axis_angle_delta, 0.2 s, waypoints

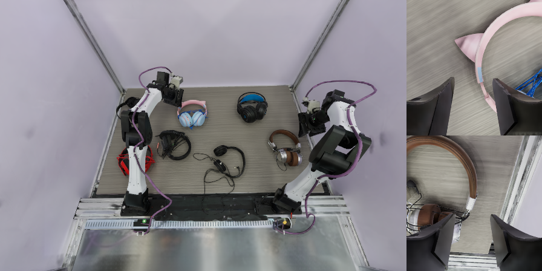R 318 -478 114, 26 3 -97, 8 -100 -1, 50. L 571 183 68, 52 -33 -79, -45 -89 8, 50. Camera -117 14 855, 51 2 -86, -1 -100 -2

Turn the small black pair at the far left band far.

right gripper: 4.9
left position: -1.9 4.0 1.6; rotation: -0.11 0.35 0.93 19.9; gripper: 4.9
